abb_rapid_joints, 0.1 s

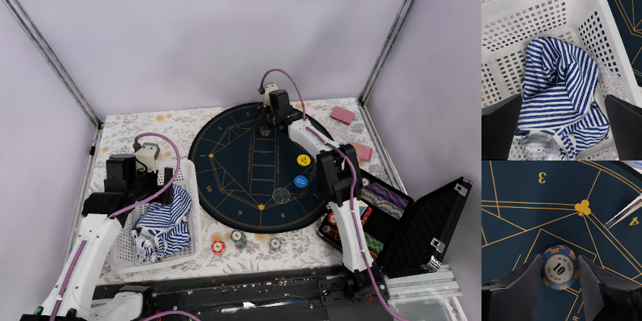R joints 16 139 115 -13 0 0, 618 -127 82, 78 23 -59, 28 -96 0, 40. L joints -9 67 58 -37 7 4, 306 245 185, 67 -22 -71, -28 -96 3, 88. Camera -101 15 930, 54 -3 -84, -9 -100 -2
T_ROB_R: MoveAbsJ [16.0,138.7,115.4,-13.2,-0.2,0.1], vmax, fine, tool0;
T_ROB_R: g_MoveTo 39.7;
T_ROB_L: MoveAbsJ [-8.7,67.0,58.1,-37.3,7.2,4.3], vmax, fine, tool0;
T_ROB_L: g_MoveTo 88.0;

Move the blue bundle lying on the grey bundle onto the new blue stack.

T_ROB_R: MoveAbsJ [16.1,138.4,115.1,-13.1,-0.5,0.0], vmax, fine, tool0;
T_ROB_R: g_MoveTo 25.8;
